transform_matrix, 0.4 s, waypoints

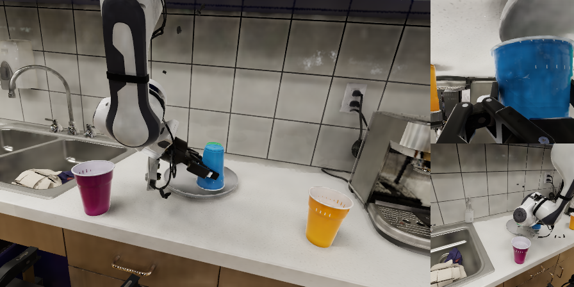R 566 -167 210, 43 -76 -49, 88 48 1, 76. Camera -15 -265 476, 94 16 -29, 20 -98 9
matrix: -0.223 0.877 0.425 0.566 0.434 0.480 -0.762 -0.167 -0.873 0.014 -0.488 0.210; gripper: 0.076

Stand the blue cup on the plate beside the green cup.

matrix: -0.233 0.870 0.435 0.592 0.408 0.493 -0.768 -0.144 -0.883 -0.001 -0.470 0.192
